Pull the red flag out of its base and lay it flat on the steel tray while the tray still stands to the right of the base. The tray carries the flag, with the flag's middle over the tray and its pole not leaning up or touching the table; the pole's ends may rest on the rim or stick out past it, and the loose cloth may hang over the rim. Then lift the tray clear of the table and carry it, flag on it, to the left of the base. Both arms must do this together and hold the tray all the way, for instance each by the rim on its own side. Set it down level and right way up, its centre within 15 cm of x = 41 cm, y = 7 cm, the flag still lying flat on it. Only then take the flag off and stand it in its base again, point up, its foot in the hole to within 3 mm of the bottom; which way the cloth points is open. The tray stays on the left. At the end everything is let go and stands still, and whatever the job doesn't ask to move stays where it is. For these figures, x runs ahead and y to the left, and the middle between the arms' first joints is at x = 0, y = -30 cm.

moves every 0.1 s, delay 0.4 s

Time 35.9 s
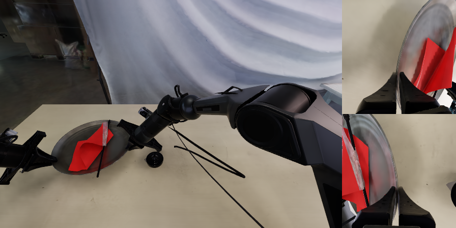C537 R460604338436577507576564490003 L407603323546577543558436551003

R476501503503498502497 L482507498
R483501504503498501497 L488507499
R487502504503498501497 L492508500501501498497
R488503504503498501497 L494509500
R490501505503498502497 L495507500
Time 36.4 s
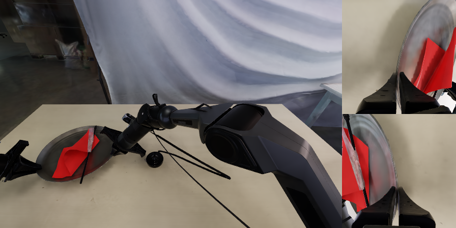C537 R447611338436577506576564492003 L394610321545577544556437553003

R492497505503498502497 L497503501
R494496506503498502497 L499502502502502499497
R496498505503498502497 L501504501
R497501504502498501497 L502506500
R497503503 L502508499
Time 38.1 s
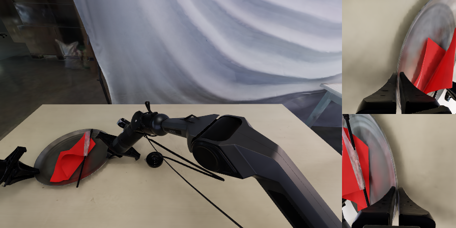C537 R443616340436576506576565494003 L390616322545576546556436552003

R500501498 L503501497
R499500498 L502501497
L502501498
L502501498
L502501498
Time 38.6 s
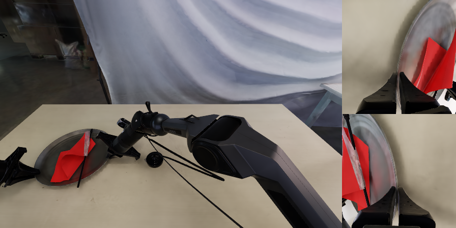C537 R443617340436576506576565494004 L390617321546577545556436552005

L502501498
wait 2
R500498500499501500514 L501498500500501500514
R500497500499501500513 L501497500500501500513
R502495500501500500524 L498494500501500500523
R504492500504496500515 L493491503502497501515
R512488499505495499510 L484487499502496502511
R521484499505495498500 L477483494501495503500
R521472501506495498500 L476469495502495504500
R517460505507495499500 L477455501503495505500
R517443505508495500500 L491447510501499506500
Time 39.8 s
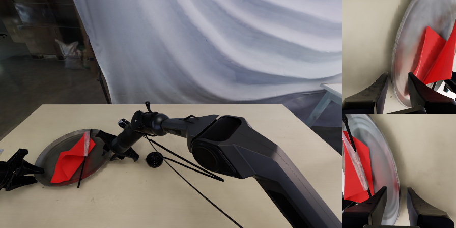C537 R444616338435576504575565487030 L394616318552575540556434551030

R521432503508496500500 L503446514497503506500
R532447499508497499508 L513462515495505507505
R541467496507498498508 L517475516494506508505
R545484495507498498500 L517484517495505508500
R545491496508499498505 L515486518497505509500
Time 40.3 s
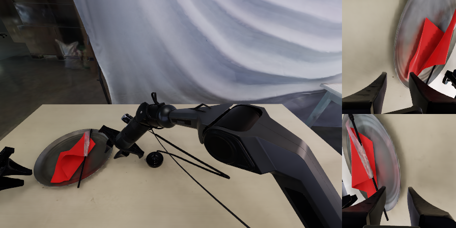C537 R450601336436577503576564486032 L393605314551581530561442554033

R544491497509499499505 L515487520498505510500
R543490498509499499500 L514487521499505511500
R544491498509498499505 L514486522500505512500
R545492497509498499505 L514486523501504513500
R545493496509498499500 L515485524503504513500
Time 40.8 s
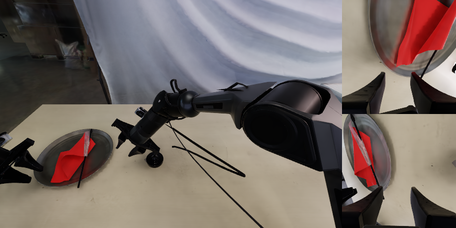C537 R466599331439579503578561483042 L402605313548587509572455552036

R545493496509498499505 L516485525504504514505
R545494496509498498505 L517484526506504514505
R544495496509498498500 L518483527507504514500
R544498495509498498500 L520481529509504513500
R544501494509497498500 L522480530510504513500
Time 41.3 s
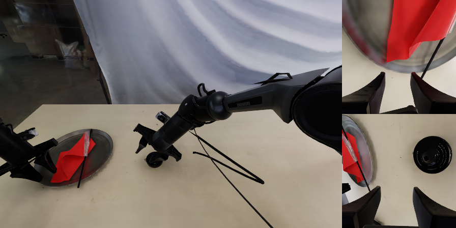C537 R485599326440580505578559480050 L411606314532594490587476544039

R544503494509497498500 L524480530511504512500
R542506494509496498507 L524479529513503511500
R539508496509496499507 L523479528513502508500
R534508497509495499500 L521479527514501505500
R528506498508495498500 L519479526513500503500
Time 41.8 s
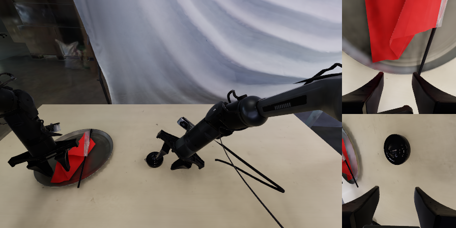C537 R501602321442581507578558477053 L419605317510598485595495531041

R520502500508495498500 L515480523512499500500
R516501500508495498500 L511482521511498498500
R515500500508495499500 L509483519511497497500
R515500501508495499500 L508483519510496496500
R514500501508495498500 L508483518510496496500
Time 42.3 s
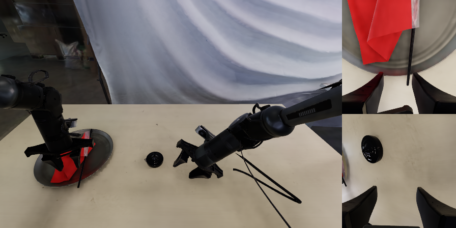C537 R512607318442581508578558477058 L424604320497599489597505524041

R513500501507494498500 L508483518510496495500
R512500500507494498500 L508486515508497496500
R512500500507495498500 L506492510505498497500
R511500499507495498500 L504496504502499498500
R508499500506495498500 L502499501
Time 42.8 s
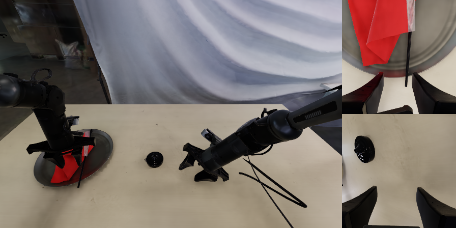C537 R516608317442581509578559478058 L425601323498600494597504525041

R507498502507494498500
R505497502507494498500
R505497502506494498500
R505497502506495498500
R505497502506495498500
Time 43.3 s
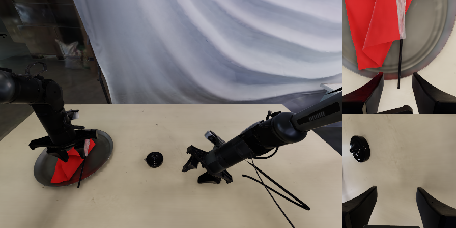C537 R518609317442581509578559478058 L426600324500600497596501527041

R504497501505495498500
R503498501504496499500
R502499500503498499500
hold
hold
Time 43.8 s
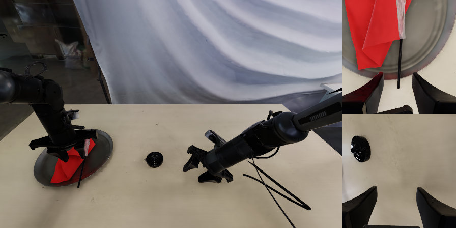C537 R518609317442581510578559482058 L426600324500600497596501527041

hold
hold
hold
L500510502495500499496
L501520505490501497500
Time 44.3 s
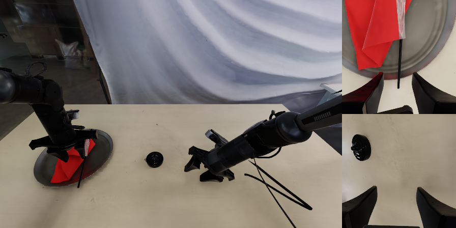C537 R519609317442581511580559485058 L426600324500600497596501527041

L501529505486501496487
L500532500484501496489
L500528498486501497495
L500523497488501497500
L500516496491501498500
L500514495492501498500
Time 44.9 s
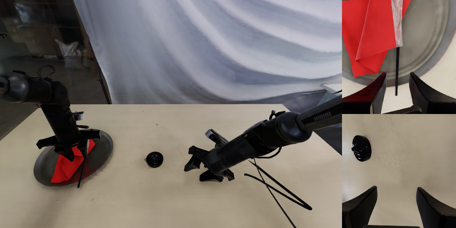C537 R519609317442581511579559485058 L426606328503599489597500526027

L500512494493500499500
L500513494494500499500
L499513494494500499500
L499513494494500499500
L499512495494500499500
